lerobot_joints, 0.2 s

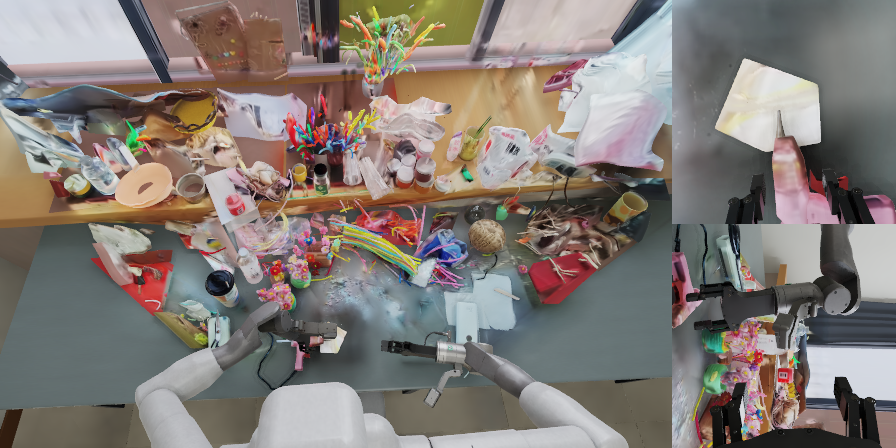R joints 13 83 -63 -101 -67 -31 -57, 259 -173 222, 20 98 -9, -3 10 99, 72. L joints -38 37 68 -102 3 48 -58, 319 36 48, -3 -36 -93, -100 7 1, 48. Camera 73 -28 1323, 46 -2 -89, -5 -100 0
{"right_j1.pos": 13.1, "right_j2.pos": 83.0, "right_j3.pos": -62.8, "right_j4.pos": -101.0, "right_j5.pos": -66.9, "right_j6.pos": -30.9, "right_j7.pos": -56.6, "right_grip.pos": 99, "left_j1.pos": -38.0, "left_j2.pos": 36.9, "left_j3.pos": 68.1, "left_j4.pos": -101.9, "left_j5.pos": 2.6, "left_j6.pos": 47.6, "left_j7.pos": -58.1, "left_grip.pos": 66}

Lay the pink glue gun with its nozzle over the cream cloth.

{"right_j1.pos": 13.1, "right_j2.pos": 83.0, "right_j3.pos": -62.8, "right_j4.pos": -101.0, "right_j5.pos": -66.9, "right_j6.pos": -30.9, "right_j7.pos": -56.6, "right_grip.pos": 100, "left_j1.pos": -37.6, "left_j2.pos": 46.3, "left_j3.pos": 61.6, "left_j4.pos": -109.2, "left_j5.pos": -3.2, "left_j6.pos": 43.7, "left_j7.pos": -60.8, "left_grip.pos": 83}
